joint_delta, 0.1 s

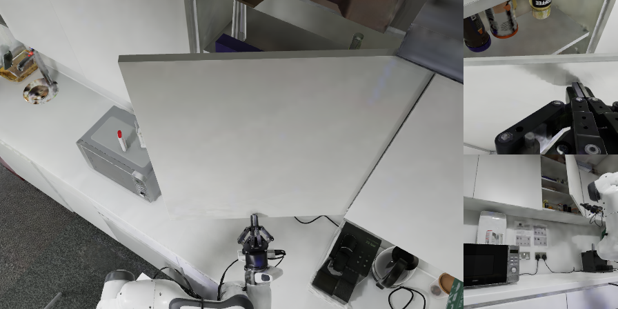R joints -58 -28 4 -127 129 82 -95, 419 -182 676, 62 50 61, -63 78 0, 0. Camera -42 -391 1862, 45 29 -85, 56 -83 1

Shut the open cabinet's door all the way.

R514466548496510582466500
